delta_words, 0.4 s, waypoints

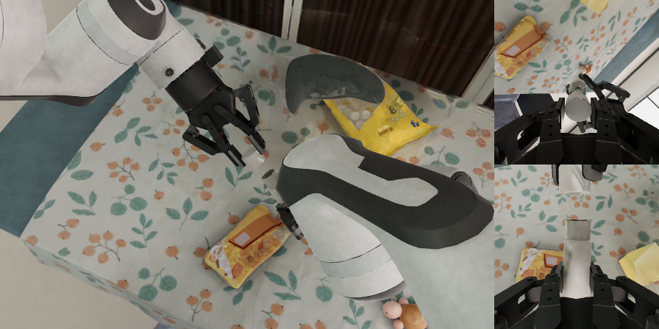R 74 698 318, -45 81 38, 63 0 77, 27. L 0 634 379, 62 59 -52, 78 -55 31, 31. Camera 865, 0 87 49, 100 0 0

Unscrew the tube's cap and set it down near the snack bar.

R right 9 down 15 near 10 tipnear 9 cw 20 close 27 L left 18 down 35 near 3 tipaway 9 tipleft 10 close 31
